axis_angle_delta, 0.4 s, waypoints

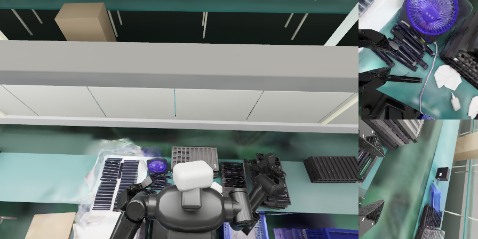R 374 -439 240, 74 33 -59, 41 -91 1, 92. L 156 251 101, 24 -36 -90, -83 -55 -1, 33. Camera -89 41 1417, 54 2 -84, 3 -100 0

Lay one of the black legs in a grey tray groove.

left position: -4.7 -5.3 -5.5; rotation: 0.34 0.25 -0.91 9.3; gripper: 3.3
